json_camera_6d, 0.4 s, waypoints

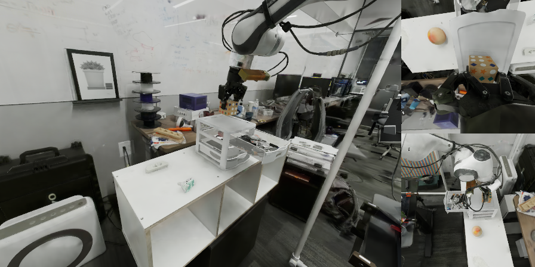R 125 -119 718, -15 85 51, -84 16 -52, 58. Camera 687, 6 -92 -38
{"arm": {"position": [0.125, -0.119, 0.718], "rotation": [0.520, 0.503, -0.691, -0.841, 0.158, -0.517], "gripper": 0.058}}

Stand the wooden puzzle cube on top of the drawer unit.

{"arm": {"position": [0.127, -0.116, 0.718], "rotation": [0.518, 0.503, -0.692, -0.842, 0.158, -0.515], "gripper": 0.018}}
